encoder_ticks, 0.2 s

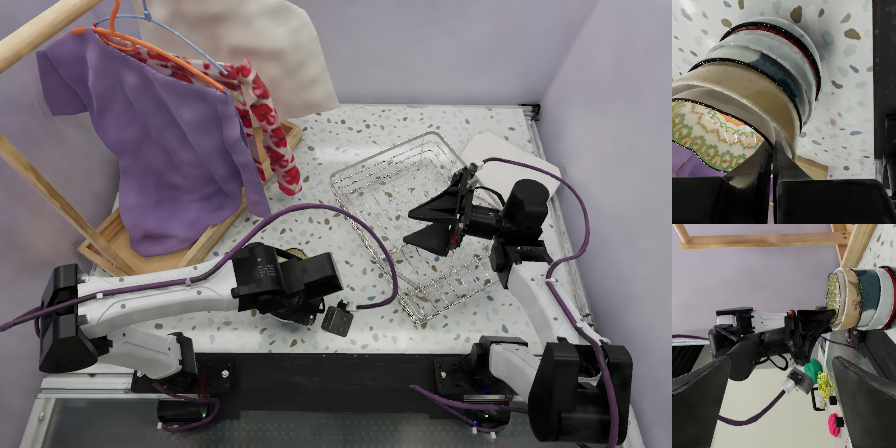R joints -3 61 30 21 -77 80, 218 -138 264, 27 96 -5, -3 -4 -100, 86. L joints -73 77 65 -66 -13 37, 123 97 157, 27 -13 -96, -90 32 -29, 3. Camera -164 0 952, 48 0 -87, 0 -100 0
2016,2741,2384,2286,1175,2964,86,1214,2925,2786,1299,1901,2474,3

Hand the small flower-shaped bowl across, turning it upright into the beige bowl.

2016,2741,2384,2286,1175,2964,87,1214,2925,2786,1299,1901,2476,16
